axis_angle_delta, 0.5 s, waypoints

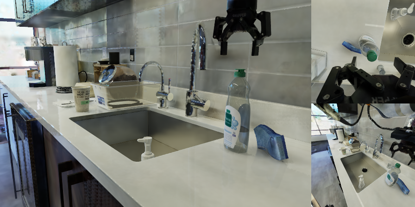R 512 -410 426, 2 0 -100, 33 94 1, 88. Camera -181 -563 431, 85 49 -19, 50 -86 0

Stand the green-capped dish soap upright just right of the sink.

position: 0.3 -0.5 -3.4; rotation: -0.01 0.03 1.00 31.9
